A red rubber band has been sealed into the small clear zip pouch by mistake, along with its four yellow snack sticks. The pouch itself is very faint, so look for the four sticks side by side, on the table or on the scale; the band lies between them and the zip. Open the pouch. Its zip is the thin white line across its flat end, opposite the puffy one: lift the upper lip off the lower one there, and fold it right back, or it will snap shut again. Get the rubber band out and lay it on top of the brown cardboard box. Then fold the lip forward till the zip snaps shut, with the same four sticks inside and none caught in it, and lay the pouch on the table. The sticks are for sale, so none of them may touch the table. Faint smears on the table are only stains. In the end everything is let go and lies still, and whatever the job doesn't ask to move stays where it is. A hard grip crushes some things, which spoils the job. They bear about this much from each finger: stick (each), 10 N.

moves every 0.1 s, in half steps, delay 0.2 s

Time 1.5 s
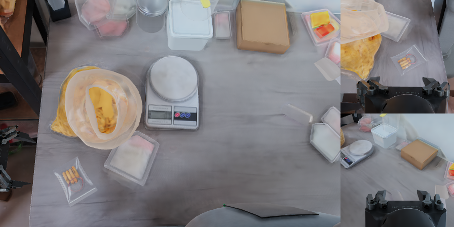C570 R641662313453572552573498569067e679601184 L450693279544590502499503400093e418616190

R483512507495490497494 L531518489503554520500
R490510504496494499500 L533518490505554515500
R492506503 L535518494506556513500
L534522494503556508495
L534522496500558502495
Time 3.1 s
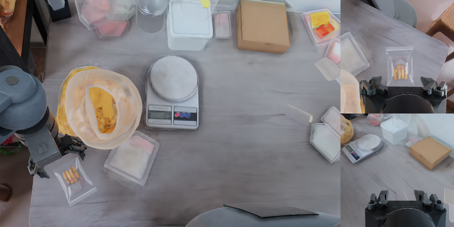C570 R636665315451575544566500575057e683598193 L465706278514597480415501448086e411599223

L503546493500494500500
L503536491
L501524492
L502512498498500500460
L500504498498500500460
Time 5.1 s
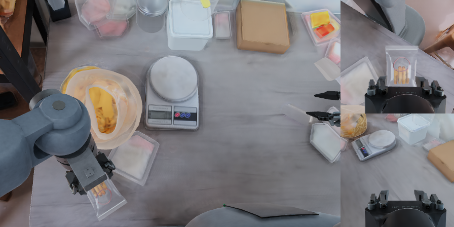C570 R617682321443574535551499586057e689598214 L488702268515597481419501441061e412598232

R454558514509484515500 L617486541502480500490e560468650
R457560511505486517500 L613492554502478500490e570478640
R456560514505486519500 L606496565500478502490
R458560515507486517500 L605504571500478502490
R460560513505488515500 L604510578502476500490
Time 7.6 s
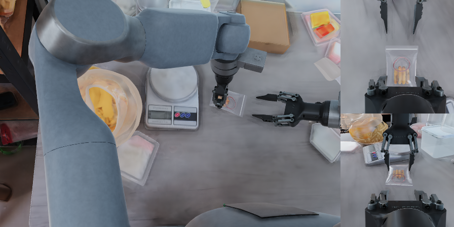C570 R592709328419552526530499595057e683600260 L570716335524597494471501404061e480601306

hold
hold
hold
hold
hold
hold
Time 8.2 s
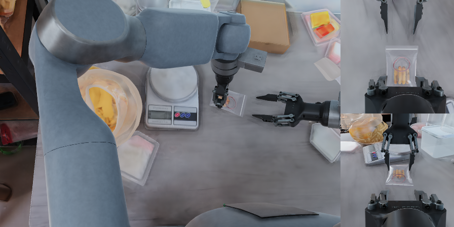C570 R592709328419552526530499595057e683600260 L570716335524597494471501404061e480601306

L500502500
hold
L500504500
L500504500
L500506500
L500506498
L498506498e506492501
L500500500
L500500500
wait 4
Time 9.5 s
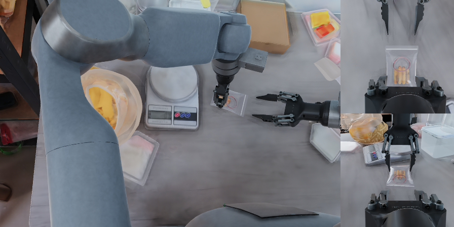C570 R592709328419552526530499595057e683600260 L571716336524597494471502404061e481599306

R496504501
R490510502
R480520503
R475528506
R477524506
R483520505
R490514504
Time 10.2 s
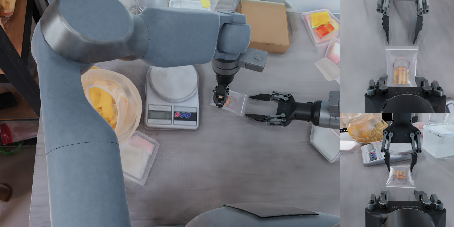C570 R587713329419552526530499595057e681602265 L571716336524597494471501404061e481599306

R494508501e489496520
R500504502500500500485e492494515
R502502502500500500485
R504502501500500500490
R502502500500500500495
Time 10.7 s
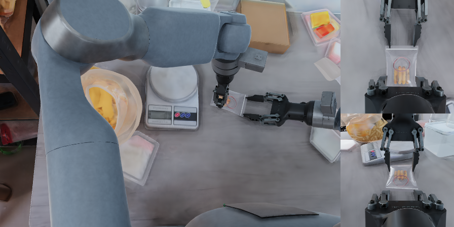C570 R585715330418552526530499595049e679602270 L571716336524597494471501404061e481599306

R502502500500500500495
R502502500500500500495
R502502500500500500505
hold
R504500499496500489500
R506498499492500477500
R506494499491500471500
R508490497491502469500
R508486497490502463508
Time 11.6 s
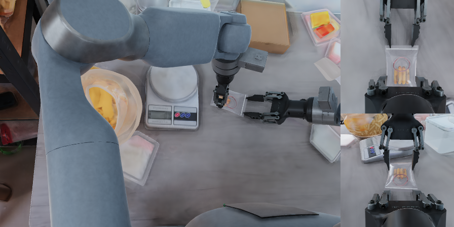C570 R585715330424561524529499596047e679599269 L571716336524597494471501404061e481599306

R506484499489500461500
R498478502494498475500 L496502501
R494474503496500487500 L496502501
R489474504
R481474505
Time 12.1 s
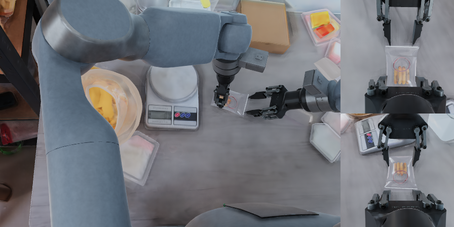C570 R587712330445582518530500595047e678590270 L571716336524597494471501404061e481599306

R473474509
R467472510
R461474511503498506500 L504500497
R457478511505496507500 L507498495
R459486509503498508500 L511496494
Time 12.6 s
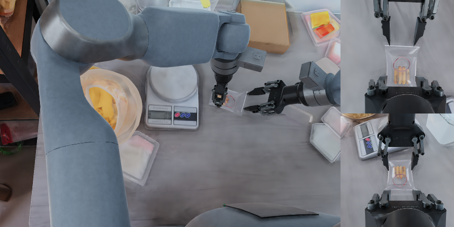C570 R584708331447583517531500595047e676588272 L569716336523597495472501404061e481599306

R463496508503500506500 L513496492
R472504505 L513496492
R480510503 L511496494
R490506504500500500514 L506496499
R498502502500500500509
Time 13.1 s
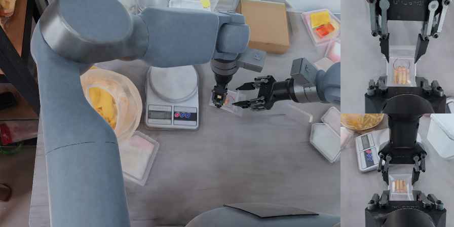C570 R575706333443580519530499595048e674589276 L570716336523597494471501404061e481600306

R498498500500500502505
hold
hold
hold
hold
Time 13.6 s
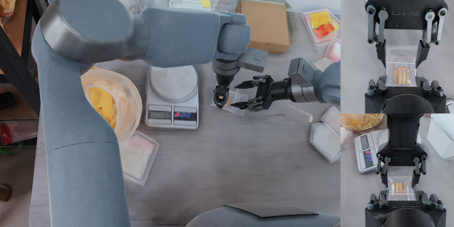C570 R575707334443580519530499595057e674589276 L571716336524597494471501404061e481600306

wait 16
R506496499
R511490496
R524488496503506506490
R531490493506512511490
R537508490508524521470
R533518488511532527475
R528536487510536523472
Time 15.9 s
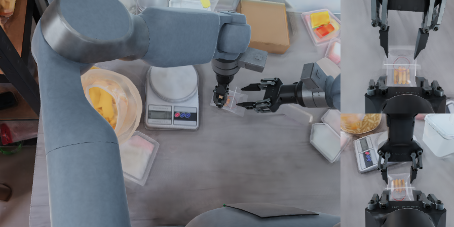C570 R579704333439575526536498593044e678591269 L571716336524597494471501404061e481599306

R511538494509538519484
R495536497504526511491
R486534498501512506500
R485520509
R493516509
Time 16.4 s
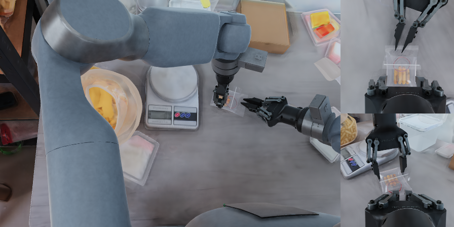C570 R583711333437561549561499579012e682599262 L571716336524597494471501404061e481599306

R497508509
R501504504
R502502502
R503502504
R503502504
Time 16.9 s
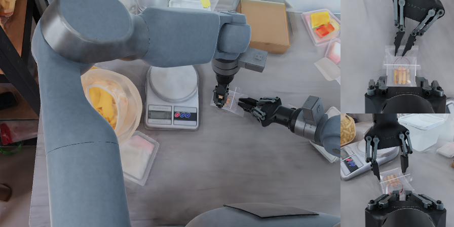C570 R581714334437560550562499579012e680601266 L571716336524597494471501404061e481599306

R502502502
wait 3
R498502502
R494502503
R493502505
R491502506
R493504505
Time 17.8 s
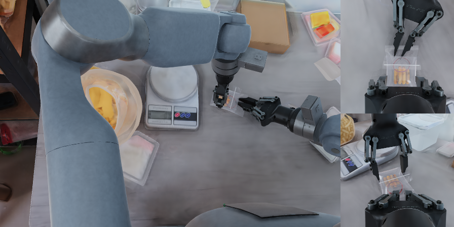C570 R580714334438560550562499578012e680601267 L570716336524597494471501404061e481599306

R495504505
R500500500
R500500500 L504498497
L504498497
hold
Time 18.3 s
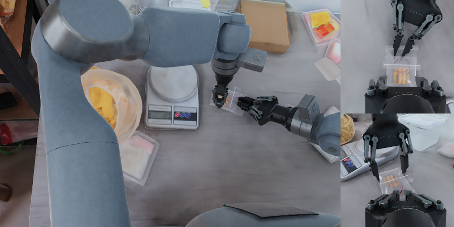C570 R579715335438560550562499578012e679601269 L570716336523597494471501404061e481599306

R500500500500500500488
R498502500500500500488
R500502500500500500495
hold
hold
hold
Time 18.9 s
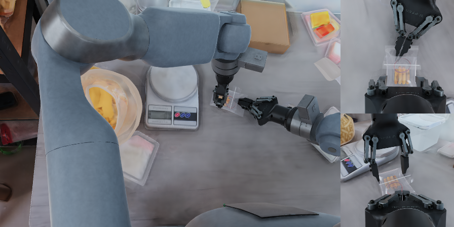C570 R579715335438560550562499578003e679602269 L570716336524597494471501404061e481599306

R506498501
R510496500
R526490496
R539488491 L496502501
R546478486 L494504503
R542468485 L496504503
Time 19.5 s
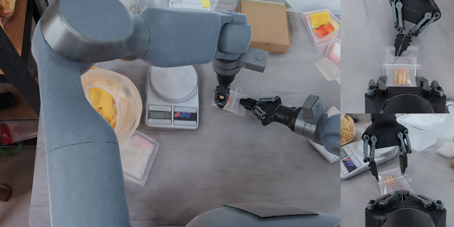C570 R582714334437560550562499579003e681601265 L571715335524597494471501404061e481599306

R527464491 L496502503
R513466496
R502478500
R498490500
R496496499
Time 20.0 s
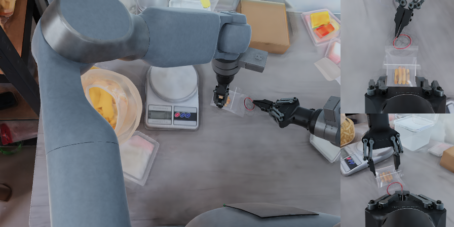C570 R591708332438560550562499578003e686598253 L571716336524597494471501404061e481599306

R496496499
R496496499
R496496499
hold
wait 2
R505488515500498498498
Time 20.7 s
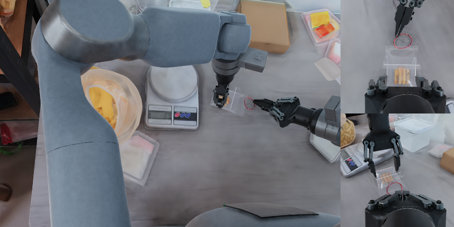C570 R590707332438560550562499578003e686598252 L571716336524597494471501404061e481599306

R507476529500496498498
R516458570502492500498
R524452595500486500498
R533456622504486499498
R536468628504486499499
R538482627502486498499
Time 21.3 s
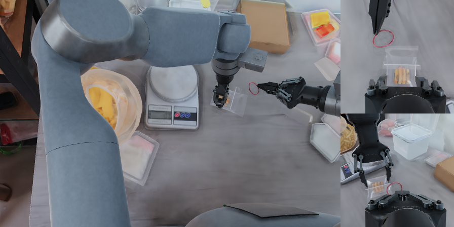C570 R592699344433561543554501584002e684595257 L571716336524597494471501404061e481599306

R541490631504488497499
R541500631504488497499
R542508629502488498499
R539516623502490498499
R542522617504494497499
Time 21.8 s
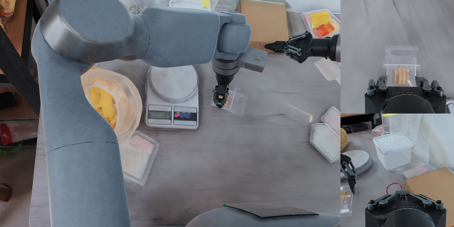C570 R598695374427560532540501591002e671596279 L571716336524597494471501404061e481599306

R536526591e433564558
R530526572
R519518541
R512512524
R506504511500502500519
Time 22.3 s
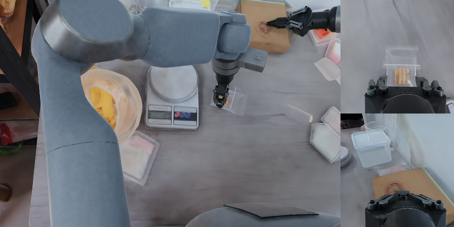C570 R604700396426560529536499593002e655608296 L571716336524597494471501404061e481599306

R501504506500500500519
R498500502500500500515
hold
hold
hold
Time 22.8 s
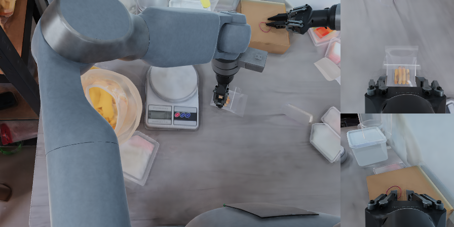C570 R606701398426561529536499593020e652611298 L571716336524597494471501404061e481599306

hold
R498492498
R497484494
R483472460500498498500
R470468430497496496500
R449472393495494493514
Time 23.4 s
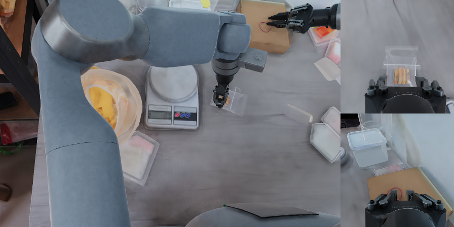C570 R606699397427561530537498593020e655607296 L571716336524597494471501404061e481599306

R436482373494492487514
R428488360492490487521
R428494362492492487514
R432502363491492485518
R433504365491492485512
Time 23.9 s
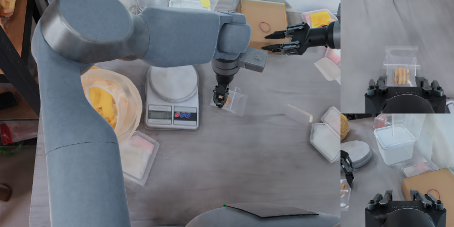C570 R596695371434571526535498594040e669590282 L571716336524597494471501404061e481599306

R432510372494494487508
R435518377494494489500
R439526401495494493500
R445532428497496496500e497518509
R459540460e492524522
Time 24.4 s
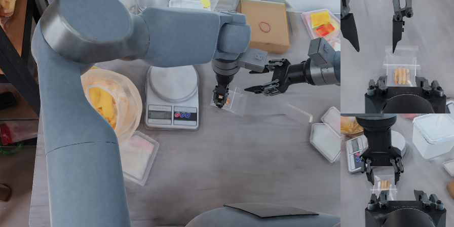C570 R582699341444580520531498595056e675585274 L571716336524597494471501404061e481599306

R466540481
R478532500
R485526505
R490516504
R494508501
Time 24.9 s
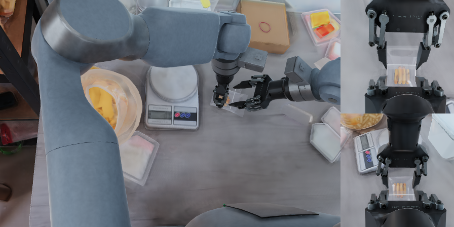C570 R573708334445581518530499595056e672589278 L571716336524597494471501404061e481599306

R498504500500500500488
R498502500500500500488
R498500500500500500492
hold
hold
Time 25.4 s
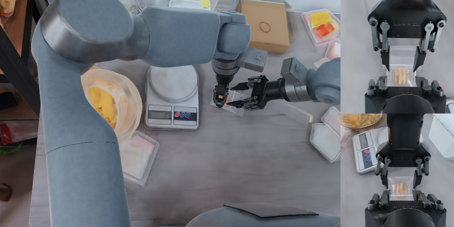C570 R573709334445581518530499595047e671590280 L570716336524597494471501404061e481599306

hold
R502496500501500506500
R504490499504500511500
R510486498506500523500
R513484496509500529500
R521490494509500531500
R525492492509500531500
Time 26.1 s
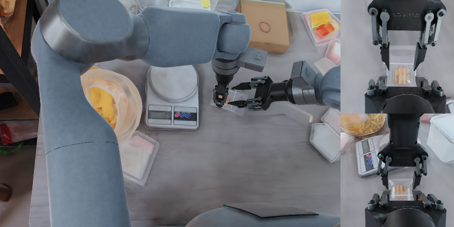C570 R573707334435573521530499595047e675592275 L570716336524597494471501404061e481599306

R531502491506502521500
R533510490504502513500
R533520492503500508500
R533526492501500504500
R527528493
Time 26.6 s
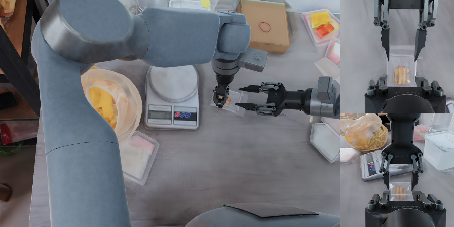C570 R578704332421555525530499596047e680597267 L571716336524597494471501404061e481599306

R529534493
R525536494
R521534494 L504498497
R515530495497502496507 L504498497
R511530496 L504498497
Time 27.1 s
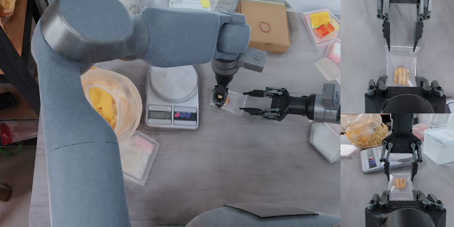C570 R582709331419553526529499596047e680600267 L570716336523597494471501404061e481599306

R510522496500500498514
R508510499500500498509
R504502499500500498505
hold
hold
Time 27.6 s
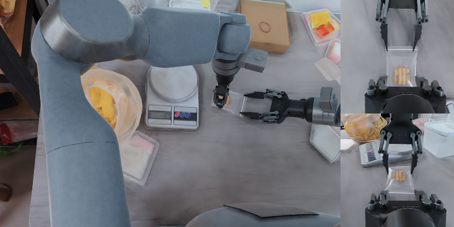C570 R584713331420555526530499595057e679601268 L571716335524597494471501404061e481599306

hold
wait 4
R508496497 L498500502500500498514
R513492496 L498500502500500498514
R525482494 L494490503500498500518
R533470490 L494480501500498500511
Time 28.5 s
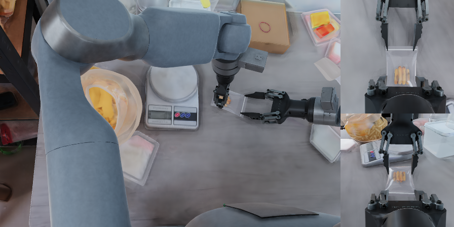C570 R585713330421555526530499595057e680600266 L571716336524597494471501404066e481599306

R539456489 L492452501500500500513
R538448487 L488432502500500500510
R535444490 L489412508502500498506
R533442490 L487406504e481428485
R521456494 L490426504e492436487
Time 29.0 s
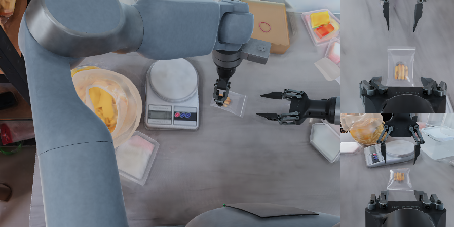C570 R594703327421556525530499595057e685597254 L568705336524597494472501404087e478593305

R514468500 L490448504
R504484499 L491480497
R500494502 L498494500
hold
hold
